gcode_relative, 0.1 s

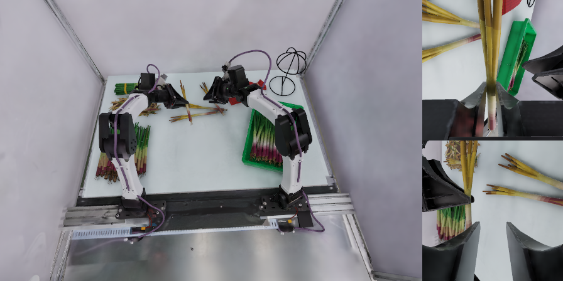R 455 3 165, 48 69 -55, 17 -69 -71, 34. L 460 115 136, 37 -76 -53, 11 -53 84, 12. Camera -169 13 963, 45 -1 -89, -5 -100 -1

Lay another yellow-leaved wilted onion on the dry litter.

T1 G91 G1 X8.2 Y-1.5 Z-1.6 A-3.2 B-1.2 C1.7 S34.3
T2 G91 G1 X5.6 Y10.9 Z-0.2 A1.7 B0.7 C3.3 S10.5
